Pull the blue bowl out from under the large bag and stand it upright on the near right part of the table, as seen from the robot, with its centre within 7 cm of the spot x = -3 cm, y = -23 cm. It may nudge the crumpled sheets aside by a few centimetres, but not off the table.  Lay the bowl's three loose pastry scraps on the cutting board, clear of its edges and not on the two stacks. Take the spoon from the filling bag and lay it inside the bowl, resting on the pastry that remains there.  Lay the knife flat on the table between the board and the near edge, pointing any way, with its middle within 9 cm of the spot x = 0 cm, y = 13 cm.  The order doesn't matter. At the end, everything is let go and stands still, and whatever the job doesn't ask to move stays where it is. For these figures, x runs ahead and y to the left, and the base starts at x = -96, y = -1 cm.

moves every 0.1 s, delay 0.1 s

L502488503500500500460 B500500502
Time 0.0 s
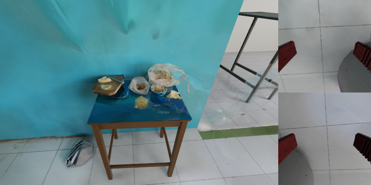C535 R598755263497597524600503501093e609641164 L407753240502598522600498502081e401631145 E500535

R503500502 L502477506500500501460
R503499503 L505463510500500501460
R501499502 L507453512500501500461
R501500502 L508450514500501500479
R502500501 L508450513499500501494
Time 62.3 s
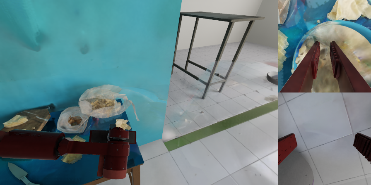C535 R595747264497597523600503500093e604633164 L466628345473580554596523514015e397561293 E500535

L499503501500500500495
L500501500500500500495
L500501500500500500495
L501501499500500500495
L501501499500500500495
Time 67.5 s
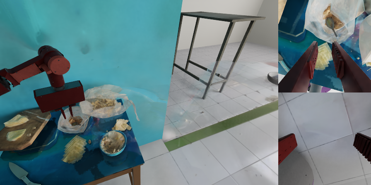C535 R595747264497597523600503500093e604633164 L418606360486599509583506556021e371556288 E500535

L509501491
L509503492499501498500
L511505493499502498500
L511505493499502498500
L511505493499502498500
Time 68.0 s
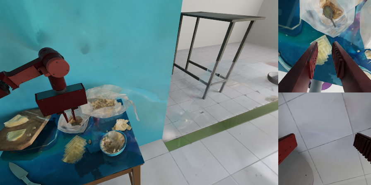C535 R595747264497597523600503500093e604633164 L423608355490599508584504554021e371558287 E500535

L512506494499502498500
L512506494
L511505493499502498500
L511505493499502498500
L508504495
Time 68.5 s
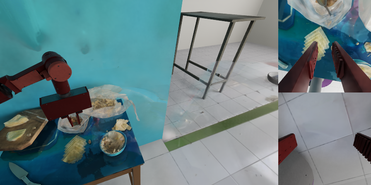C535 R595747264497597523600503500093e604633164 L429610352494600506586502551021e372560287 E500535

L507507497499501499500
L508510497
L508511496500501499500
L508511497
L509511497499501499500
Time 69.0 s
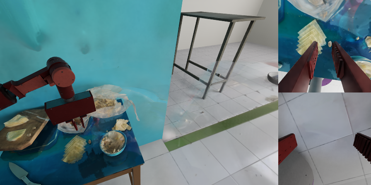C535 R595747264497597523600503500093e604633164 L434615350496600506587501550021e373563287 E500535

L509510496
L507510496499501499500
L506509498
L505507498
L503507499
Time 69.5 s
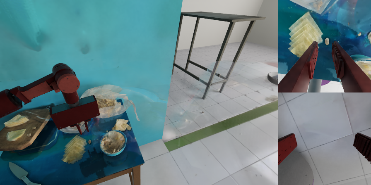C535 R595747264497597523600503500093e604633164 L437619349497600504587500549021e374565287 E500535

L502508499
L502507499
L502507499
L502506499
L502505499
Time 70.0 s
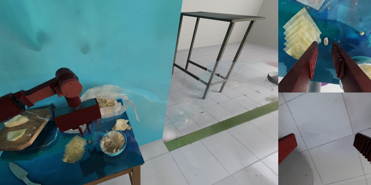C535 R595747264497597523600503500093e604633164 L438623348497600504587500549021e374567287 E500535

L502505500
L501505500
L501505499
L501504499
L501504500
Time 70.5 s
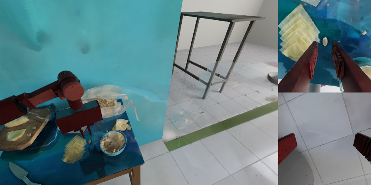C535 R595747264497597523600503500093e604633164 L439625348497600504587500549021e375568286 E500535

L501503500
L501503499
L500503500
L500503500
L501502499
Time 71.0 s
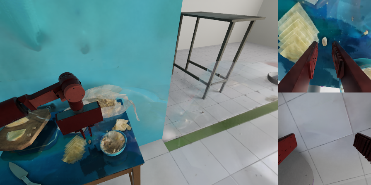C535 R595747264497597523600503500093e604633164 L440626348497600504587500549021e375569286 E500535

L501503499
L501503500
L501502500
L501502500
L501503500
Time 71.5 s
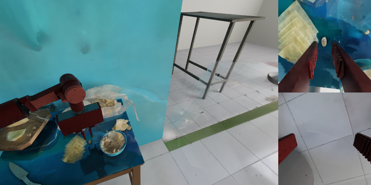C535 R595747264497597523600503500093e604633164 L440627348497600504588500548021e375569286 E500535

L500503499
L500502499
hold
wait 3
L498507501
L497512501
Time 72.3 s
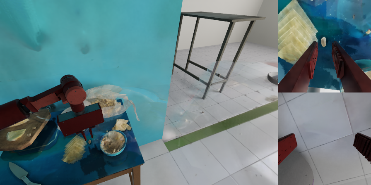C535 R595747264497597523600503500093e604633164 L440630348497600504587500548021e375570286 E500535

L497514500
L497511500
L498510500
L500511500
L502508500
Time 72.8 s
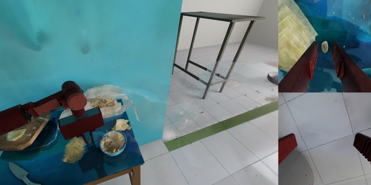C535 R595747264497597523600503500093e604633164 L439635348497600504587500549021e375573285 E500535

L504505501
L505503502
L506501501
L504502501
L502503501
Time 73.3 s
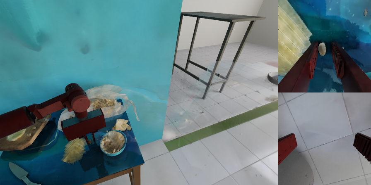C535 R595747264497597523600503500093e604633164 L441637349497600504587500549021e376573285 E500535

L500502500500500499495
L500501500500500499495
L500500500500500500492
L500500500500500500492
L500501499500500500494
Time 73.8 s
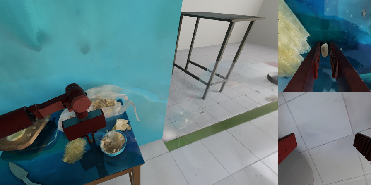C535 R595747264497597523600503500093e604633164 L442637349498600504587499549011e376574285 E500535

L500500500500500500495
L500500500500500500495
L500500500500500500495
L500500500500500500495
L500500500500500500506
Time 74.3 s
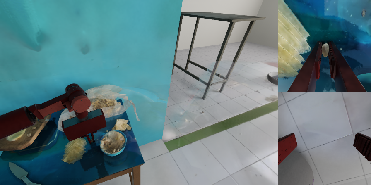C535 R595747264497597523600503500093e604633164 L442637349498600505587499549010e376573285 E500535

hold
L500494500
L500488500
L499474498
L498460495
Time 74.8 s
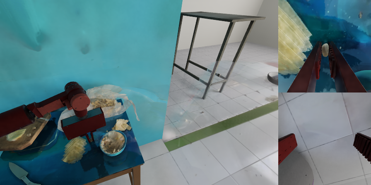C535 R595747264497597523600503500093e604633164 L441632348498600504587500548010e375571286 E500535

L488453497499492499500
L479451499498484499500
L470455499498482498500
L463459499499481498500
L477477500499489499500
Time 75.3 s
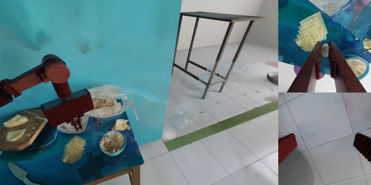C535 R595747264497597523600503500093e604633164 L429608347499600501571500570010e371562286 E500535

L494494500
hold
hold
hold
L494502505e499500500
L477505518e495499498
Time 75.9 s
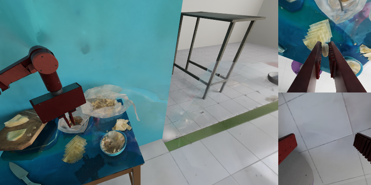C535 R595747264497597523600503500093e604633164 L426606348500600500570500571010e367560285 E500535

L454508531500498499500e492498496
L433511538500496499500e488497495
L418514537499496500500e487495494
L411514530500496500500e487495494
L415513521500496500500e487497493
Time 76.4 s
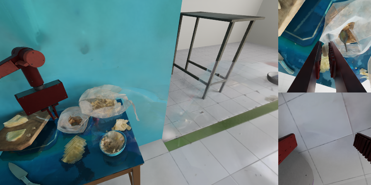C535 R595747264497597523600503500093e604633164 L390612366501600500567499574010e363559283 E500535

L429511511e491497495
L456506505e493499496
L484502501e497500498
L498500500
hold
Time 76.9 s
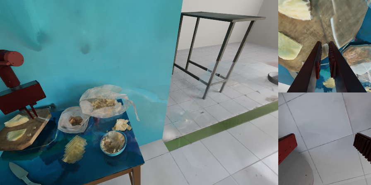C535 R595747264497597523600503500093e604633164 L369615369501600500565500576010e359558281 E500535

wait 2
L499506500
L499513499
L499509499
L499509500
L500513500
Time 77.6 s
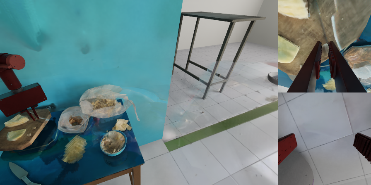C535 R595747264497597523600503500093e604633164 L369619369501600500565499576010e359559281 E500535

L500508499
L500505500
L500506500
L500503500500499501514
L500501500500500501509
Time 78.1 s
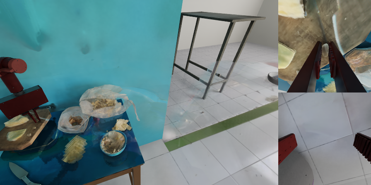C535 R595747264497597523600503500093e604633164 L369622369500600500565500576018e359561281 E500535

hold
hold
hold
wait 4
L500492500
L500484500
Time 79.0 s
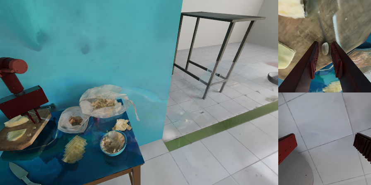C535 R595747264497597523600503500093e604633164 L369622369500600500565500576019e359559281 E500535

L511468499498494494500
L521454497495487489500
L513470499497492494500
L504492501
hold
